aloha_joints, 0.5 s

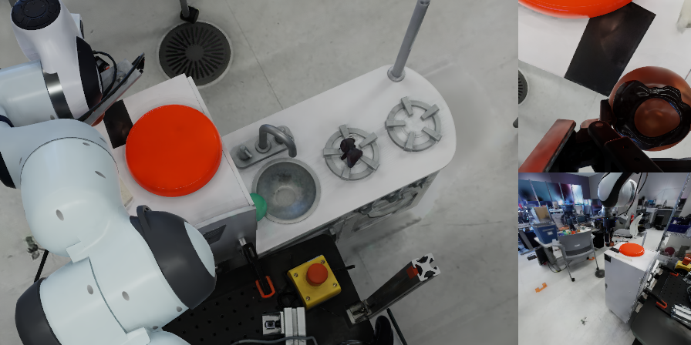R joints 22 35 -18 -95 14 129 -32, 676 83 60, 0 2 -100, -51 86 2, 60. Camera 64 -32 1308, 30 -11 -95, -34 -94 0
[0.381, 0.612, -0.311, -1.665, 0.248, 2.245, -0.566, 0.68]

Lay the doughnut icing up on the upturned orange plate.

[0.389, 0.577, -0.315, -1.709, 0.215, 2.258, -0.553, 0.23]
